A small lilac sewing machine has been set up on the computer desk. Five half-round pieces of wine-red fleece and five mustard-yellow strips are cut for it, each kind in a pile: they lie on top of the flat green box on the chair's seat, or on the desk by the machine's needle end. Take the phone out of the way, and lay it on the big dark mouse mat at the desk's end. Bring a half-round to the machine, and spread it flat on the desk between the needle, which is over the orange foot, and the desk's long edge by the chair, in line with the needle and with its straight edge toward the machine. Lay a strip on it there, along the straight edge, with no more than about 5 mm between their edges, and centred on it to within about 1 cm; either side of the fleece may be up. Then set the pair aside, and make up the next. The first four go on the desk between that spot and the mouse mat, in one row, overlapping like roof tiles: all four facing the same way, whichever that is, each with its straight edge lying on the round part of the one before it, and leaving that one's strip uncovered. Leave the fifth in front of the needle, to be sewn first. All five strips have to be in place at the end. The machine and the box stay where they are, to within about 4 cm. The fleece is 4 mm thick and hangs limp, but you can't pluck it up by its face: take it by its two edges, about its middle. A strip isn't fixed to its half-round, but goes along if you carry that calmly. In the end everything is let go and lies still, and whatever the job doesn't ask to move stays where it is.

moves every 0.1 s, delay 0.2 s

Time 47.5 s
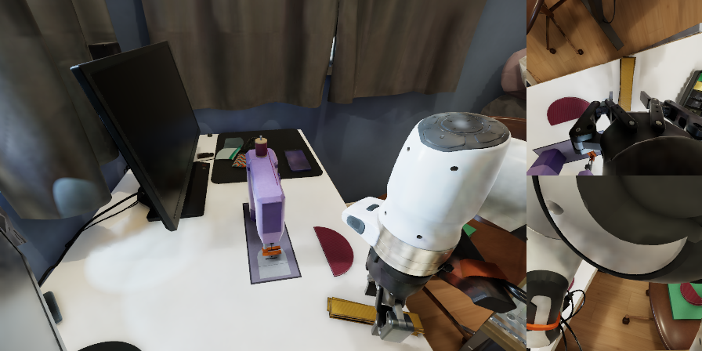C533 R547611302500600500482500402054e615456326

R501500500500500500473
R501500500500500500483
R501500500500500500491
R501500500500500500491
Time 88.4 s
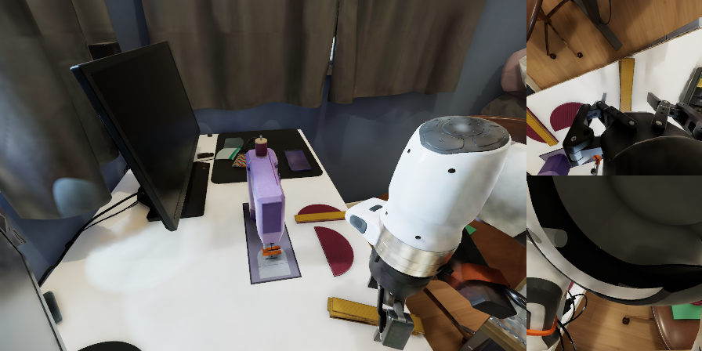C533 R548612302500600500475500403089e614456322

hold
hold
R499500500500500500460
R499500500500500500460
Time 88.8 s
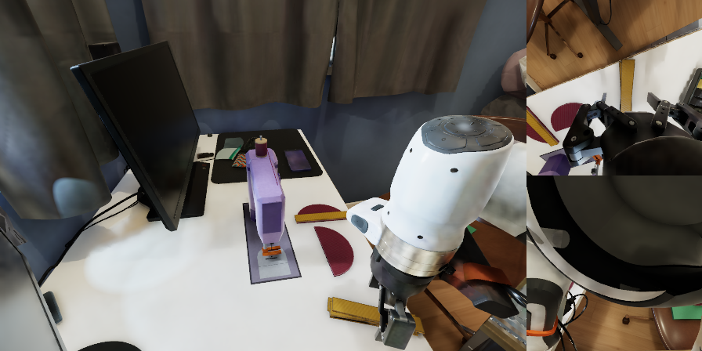C533 R549612302500600500475500403089e614456322

R499500500500500500460
R499500500500500500460
R499500500500500500460
R499500500500500500462
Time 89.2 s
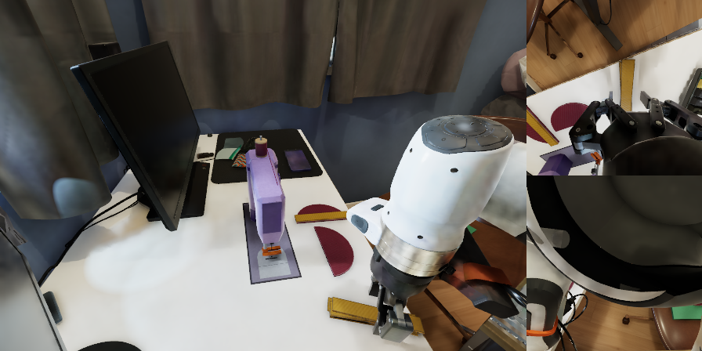C533 R549612302500600500475500403049e614456322

R499500500500500500473
R499500500500500500483
R499500500500500500491
R499500500500500500491
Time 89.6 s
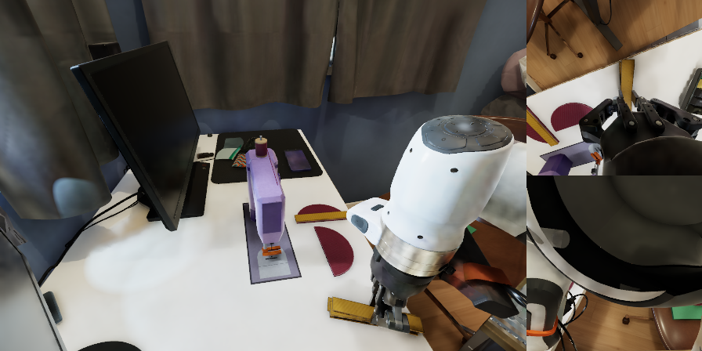C533 R549612302500600500475500403025e615456322

R499501500500500500491
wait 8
R499490500
R499479500
R500464501500503500490
R500451502499506500490
R500449511499513500490
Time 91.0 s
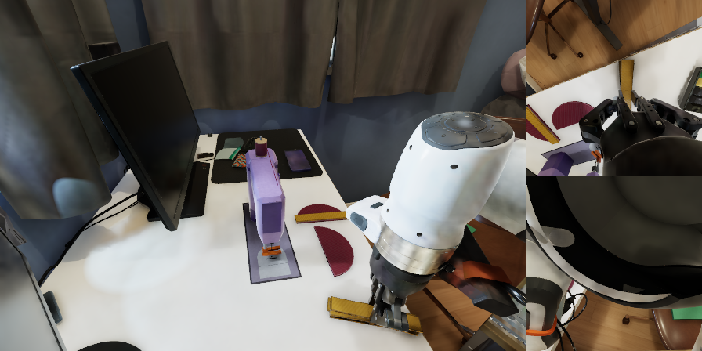C533 R548609302500600500473500404025e617454322

R502452519500518500490
R502465527500522499490
R502477531500524499490
R501489533499526499490
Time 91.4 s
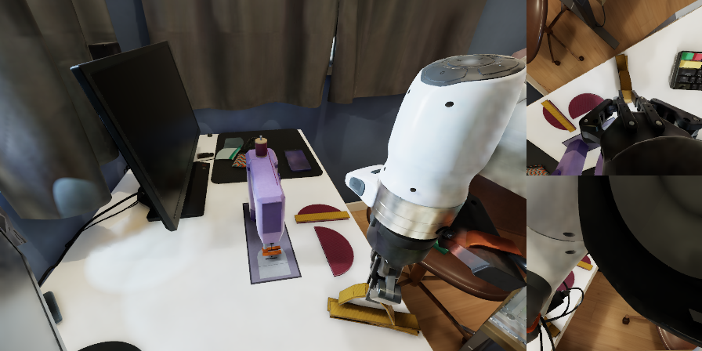C533 R545595307500600501458500409025e625449320

R498496534499528500490
R495499534499528500490
R492500534499528500490
R490501533498529500490
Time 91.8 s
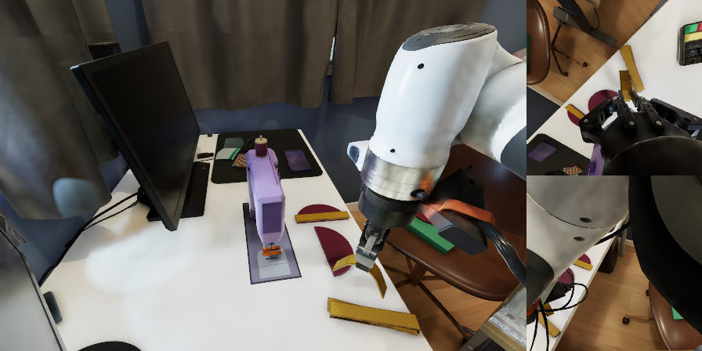C533 R544592319499600502433501426025e629447321

R489502532498529499490
R488504532497529499490
R487507532497528499490
R487514530497528499490
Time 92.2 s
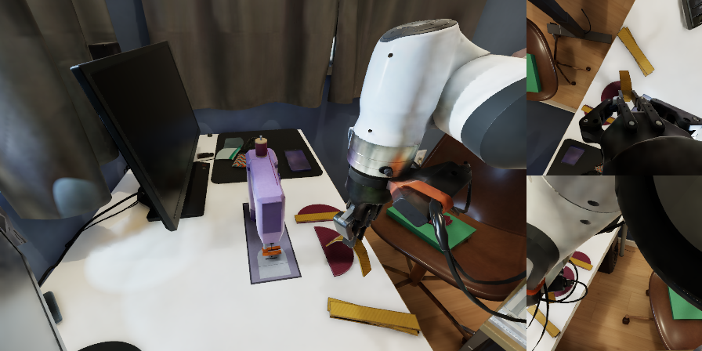C533 R541591329499600502417501445025e628448323

R487520528497529499490
R489531520497528499490
R490538513498526500490
R491533505498519500490
